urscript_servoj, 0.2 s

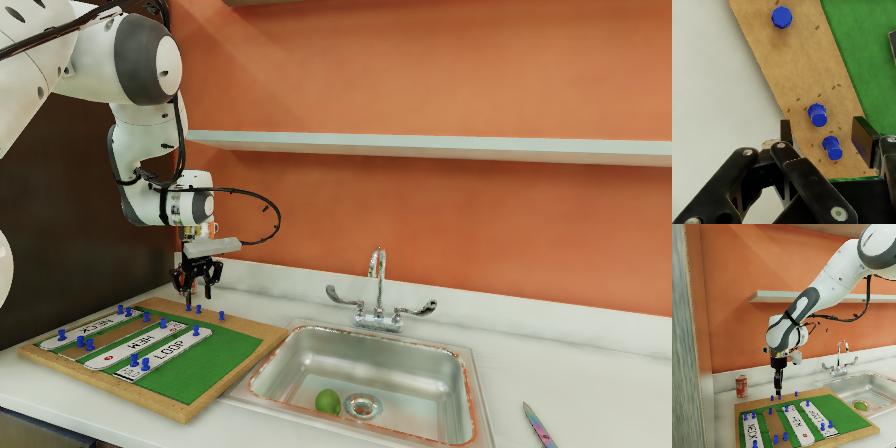R joints 12 38 9 -100 -8 139 -41, 636 226 172, 3 0 -100, -89 45 -3, 46. Camera -78 -368 532, 95 28 -16, 29 -96 5
servoj([0.2045, 0.6583, 0.1505, -1.7452, -0.1416, 2.4269, -0.7108])
rq_move(116)

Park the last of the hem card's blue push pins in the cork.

servoj([0.2033, 0.5269, 0.1736, -1.9186, -0.1233, 2.4464, -0.6911])
